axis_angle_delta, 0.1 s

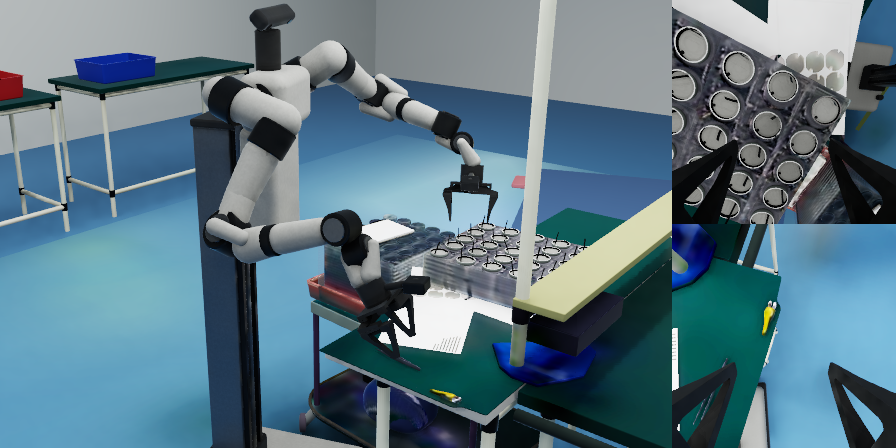R 468 -405 120, 54 -5 -84, -9 -100 0, 89. L 488 186 173, 4 -26 -96, -99 -12 0, 90. Base. Camera 785 -1724 852, -30 89 -34, 95 32 0

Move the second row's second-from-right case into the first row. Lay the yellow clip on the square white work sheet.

right position: 0.0 0.0 0.0
left position: 0.0 0.0 0.0; rotation: -0.42 -0.89 0.18 0.1; gripper: 8.9
base: 0.9 0.1 0.1
